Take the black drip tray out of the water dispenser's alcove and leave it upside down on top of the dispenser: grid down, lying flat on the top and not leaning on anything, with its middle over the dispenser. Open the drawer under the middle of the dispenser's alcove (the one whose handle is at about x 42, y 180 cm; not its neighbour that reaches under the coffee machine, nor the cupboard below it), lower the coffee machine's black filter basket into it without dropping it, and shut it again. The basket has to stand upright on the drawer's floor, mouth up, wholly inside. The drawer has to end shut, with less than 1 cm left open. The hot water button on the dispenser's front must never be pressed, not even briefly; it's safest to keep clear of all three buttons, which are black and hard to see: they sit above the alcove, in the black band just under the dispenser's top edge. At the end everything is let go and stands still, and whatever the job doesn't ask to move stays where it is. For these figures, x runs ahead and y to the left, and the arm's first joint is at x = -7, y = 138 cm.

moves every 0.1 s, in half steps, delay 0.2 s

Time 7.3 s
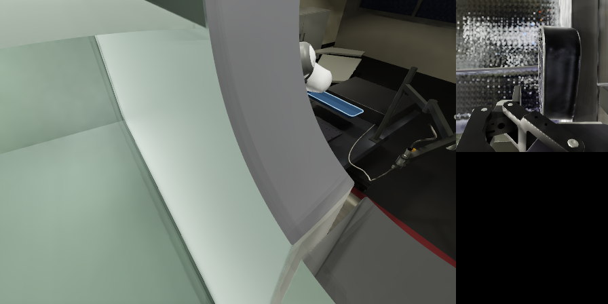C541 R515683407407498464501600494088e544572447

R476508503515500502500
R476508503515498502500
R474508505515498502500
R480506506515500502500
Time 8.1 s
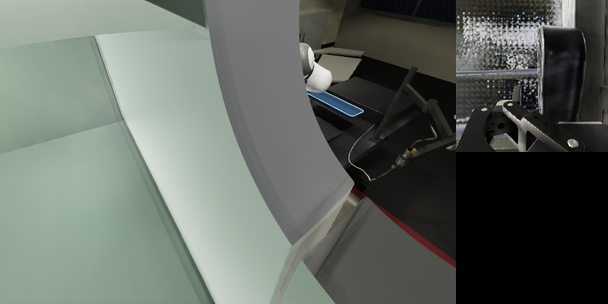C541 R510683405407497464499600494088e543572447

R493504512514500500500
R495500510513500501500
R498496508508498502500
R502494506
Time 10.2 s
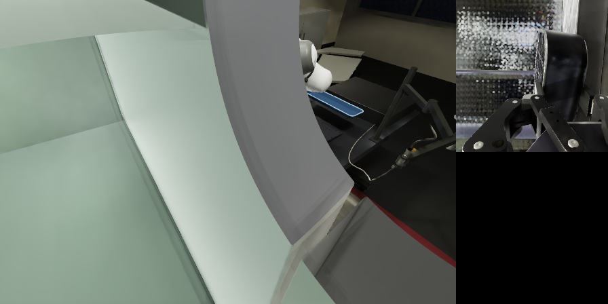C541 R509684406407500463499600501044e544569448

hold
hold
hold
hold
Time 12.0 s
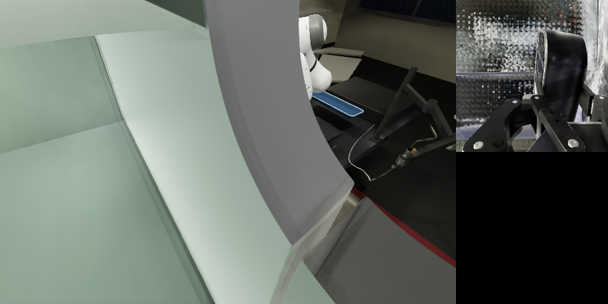C541 R511668407407499464500600498044e551553456

R499490498
R501496497
hold
R501502497
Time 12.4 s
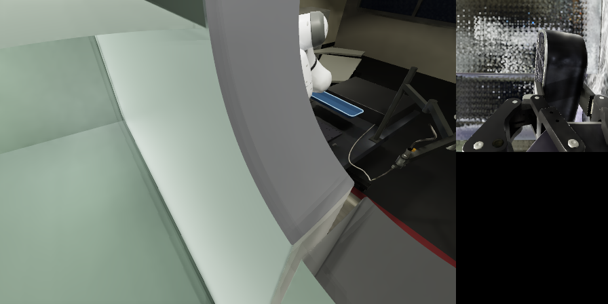C541 R511666408407499464499600500044e551552458

R501504497
R501504497
R505494497509498504490
R508484497519498507490
R512468497532498513490
R518454498540498517490
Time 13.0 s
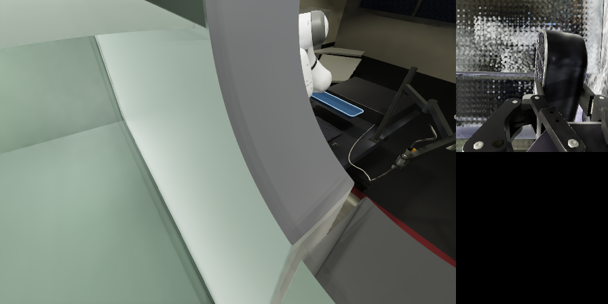C541 R511666408407500464498600503044e552551458

R520442501546500520490
R522436505547500522490
R523432507550500523490
R526432507550500523490
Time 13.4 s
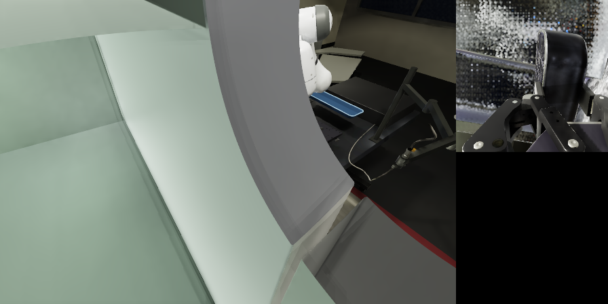C541 R513662407408500462491597523044e555547461

R526430507550500523490
R526430507548500524490
R525430505548500524490
R523430507548502524490
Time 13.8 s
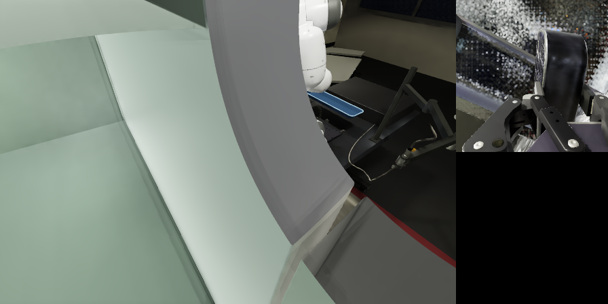C541 R515654407408500461480586547044e563539468

R523430507548502524490
R523430507548502524490
R523430507548500524490
R521428508548500524490
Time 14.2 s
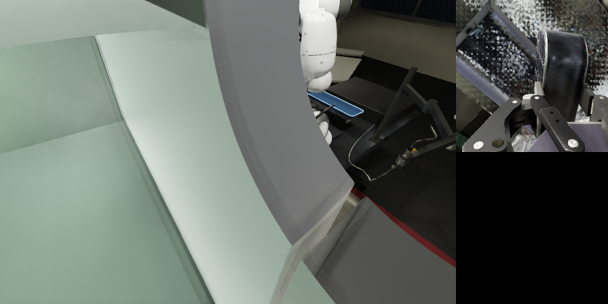C541 R518646407408500461471568567044e572533475

R520426509547502522490
R518424510547502522490
R518422510547502522490
R518422510547502522490
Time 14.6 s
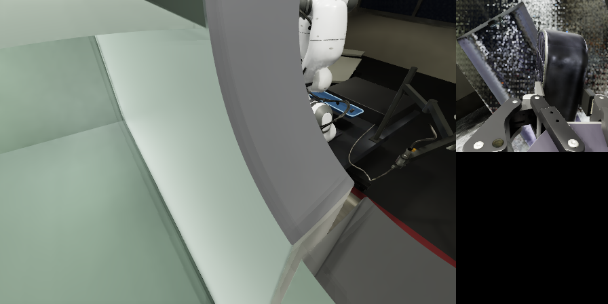C541 R520638408408500460464544583044e582528485

R516420511547502522490
R516420511546502520490
R515420512545502521490
R511418514545502521490
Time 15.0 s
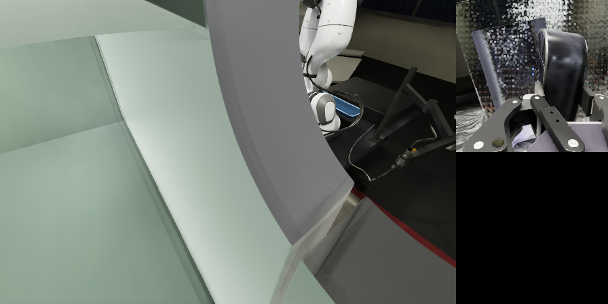C541 R522629409408501460461515591044e592526498

R508420516546502520490
R505420516545502519490
R504418517545502519490
R502416518545504519490
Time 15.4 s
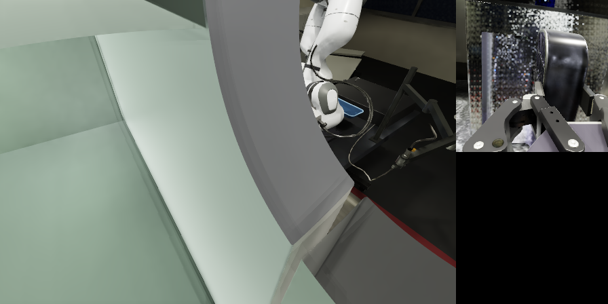C541 R522619410408501460460486591044e602527511

R500416519545504519490
R497416518545504519490
R496414519544504517490
R492414521544504517490
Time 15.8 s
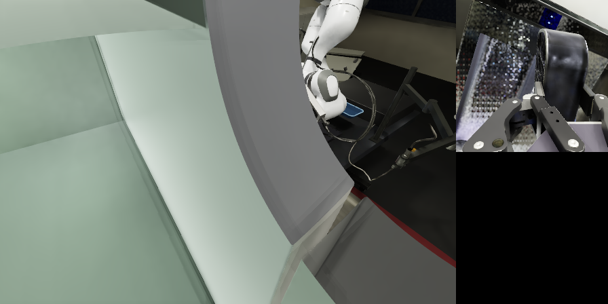C541 R521609412408501461464459584044e610530523

R490414521546504516490
R486414523546504516490
R483414522546506516490
R483412522546506516490
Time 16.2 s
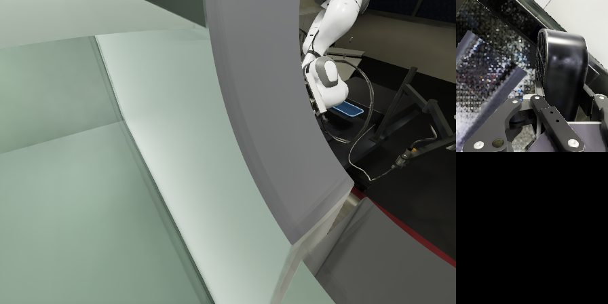C541 R519597414407501463471435570044e616535534

R481412519546506516490
R477410517546506516490
R469412511545506514490
R459416507546506513490
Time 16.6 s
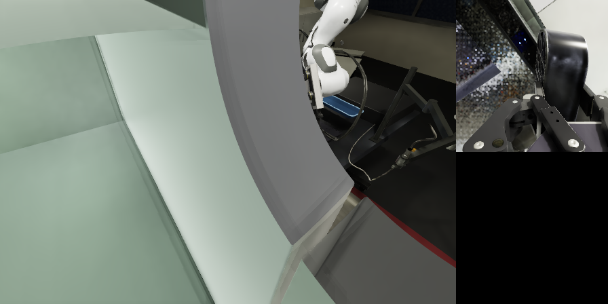C541 R517586418406500465481416550044e620541541

R440426496546506513490e505488471
R425436486547506515490e495470448
R409458473541504512490
R398480459534502509490
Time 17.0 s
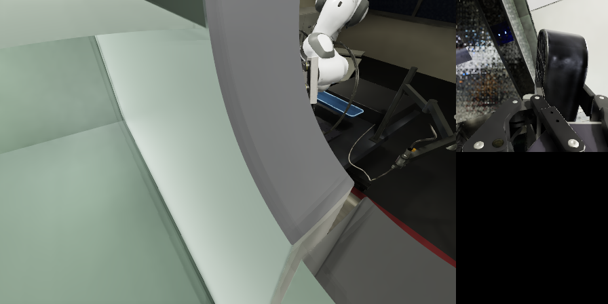C541 R512575421406500467491404528044e622543543

R394498446527502504490
R412506447519500500490
R421508446513500499490
R429506448511500498490
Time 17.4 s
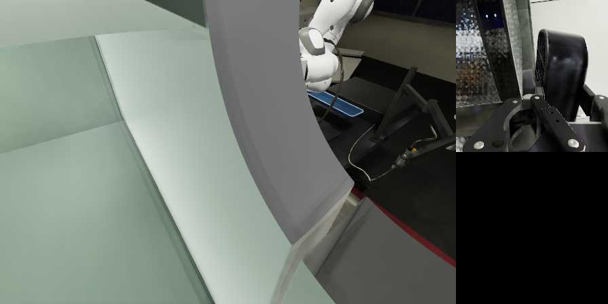C541 R501572420405498468498401510044e621538535

R435502454507500500490
R441500459506502501490
R444498465
R452496469501502502490
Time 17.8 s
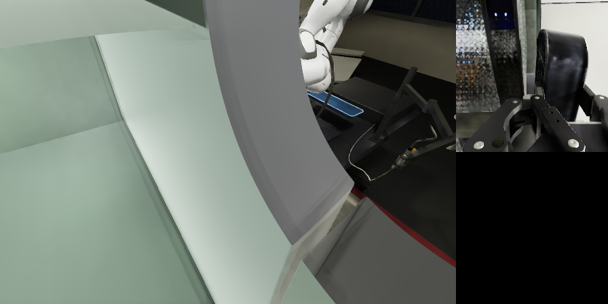C541 R493574415405501467499400503044e615533527

R456494471
R458494475498502501490
R458492475
R459492476498502501490
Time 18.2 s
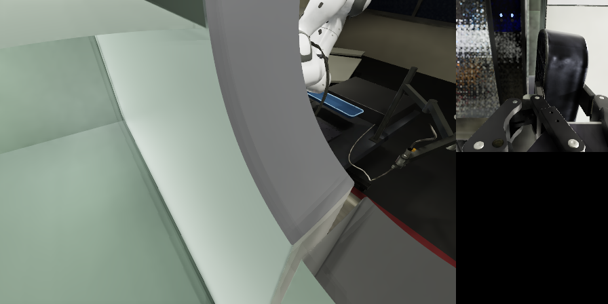C541 R489576413406501467499400499044e611530523

R463492479
R467490481
R472490482
R476488485
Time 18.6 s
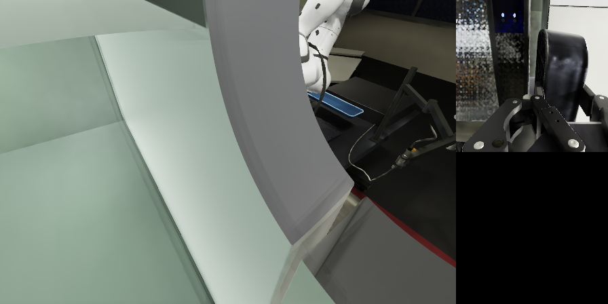C541 R487576412406502467499400497044e609529521

R477488486496502500490
R477488486494504502490
R480490487
R485496488
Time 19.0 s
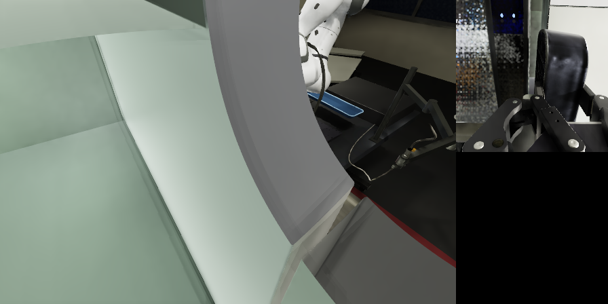C541 R486576411405501467499400497044e608529520

R495502492
R500502496
R504500500
R506498501
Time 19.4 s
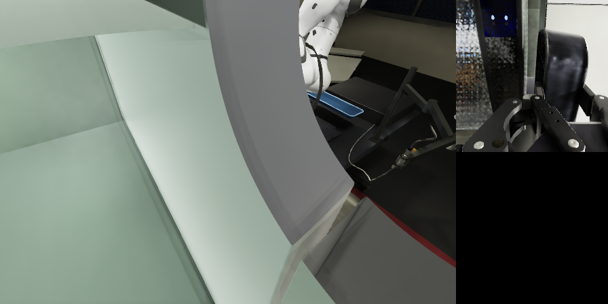C541 R483575409405501469500400499044e605528518

R507496503
R507496503
R505498504
R503498505
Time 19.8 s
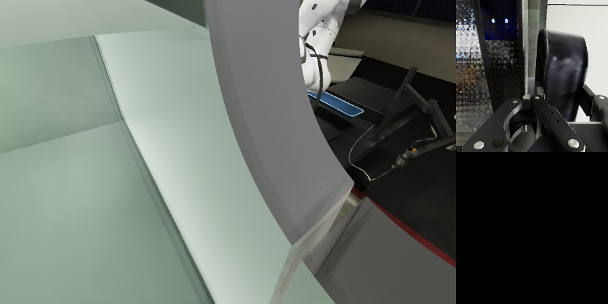C541 R483575409405501469499400500044e604528518

R503498505
R503498505
R503500505
R503502505
R503504505
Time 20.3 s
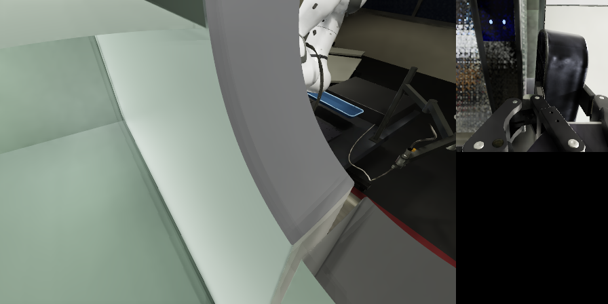C541 R483575409405500469500400500044e605528518

R502504503
R502504503
hold
hold
